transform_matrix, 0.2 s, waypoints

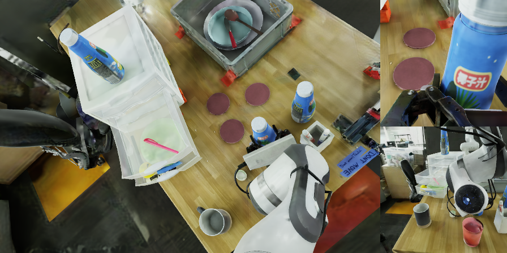R 704 -111 102, 77 40 -50, 46 -89 1, 67. Camera 467 -203 979, 26 35 -90, 11 -94 -33
matrix: 0.437 0.461 0.772 0.704 0.235 -0.887 0.397 -0.111 0.868 0.007 -0.496 0.102; gripper: 0.067

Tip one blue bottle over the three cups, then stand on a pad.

matrix: 0.422 0.539 0.729 0.662 0.265 -0.842 0.469 -0.096 0.867 -0.005 -0.498 0.152; gripper: 0.027
